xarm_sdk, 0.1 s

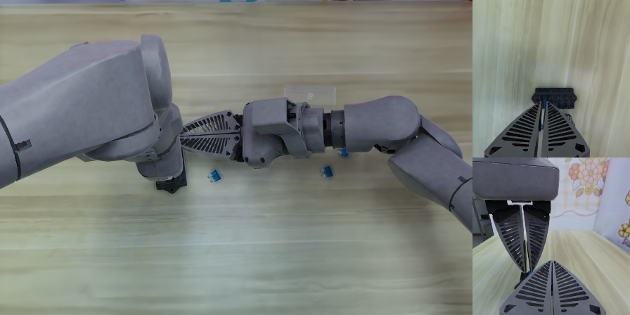R 273 -82 68, 21 94 -28, 98 -21 1, 0. L 231 -57 64, 0 0 -100, 100 -4 0, 6. Base. Camera 35 -121 786, 25 -7 -96, -19 -98 2
right.set_servo_cartesian([273.4, -81.8, 67.6, 178.8, -73.7, 78.7])
right.set_gripper_position(0)
left.set_servo_cartesian([231.0, -57.0, 64.0, 180.0, 0.0, 87.5])
left.set_gripper_position(44)
base.move(0.0, 0.0, 0.0)

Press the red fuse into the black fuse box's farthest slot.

right.set_servo_cartesian([273.5, -82.6, 67.7, 178.8, -73.7, 78.7])
left.set_servo_cartesian([231.5, -56.8, 65.0, 180.0, 0.0, 87.5])
left.set_gripper_position(39)
base.move(-0.2, -0.2, 0.0)
